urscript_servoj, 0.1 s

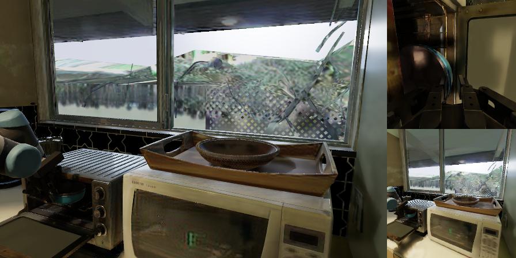R joints -174 -91 124 -146 -90 90, 490 190 190, 39 5 -92, -91 -11 -39, 18. Camera 25 -595 546, 86 48 -16, 49 -87 1
servoj([-3.0295, -1.5896, 2.1726, -2.5567, -1.5676, 1.5624])
rq_move(201)

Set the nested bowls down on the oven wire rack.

servoj([-3.0293, -1.5875, 2.1742, -2.5583, -1.5647, 1.5634])
